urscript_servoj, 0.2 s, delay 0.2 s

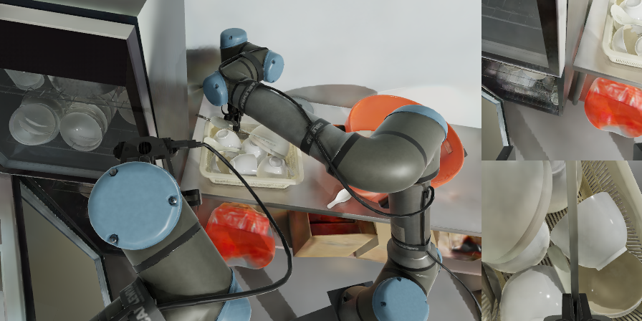R joints -56 -125 -61 -96 92 -199, 624 -18 204, -22 -9 -97, -79 60 12, 6. L joints -62 -37 -113 -96 79 26, 262 232 430, 46 1 -89, 0 -100 -1, 88. Camera 5 184 932, 54 -21 -82, -21 -97 11
servoj([-0.9699, -2.1793, -1.0619, -1.6765, 1.6123, -3.4796]) # right
rq_move(238) # right
servoj([-1.0739, -0.6406, -1.9715, -1.6808, 1.3791, 0.4513]) # left
rq_move(0) # left

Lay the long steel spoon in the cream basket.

servoj([-0.9413, -2.1407, -1.1100, -1.6898, 1.6062, -3.6281]) # right
rq_move(255) # right
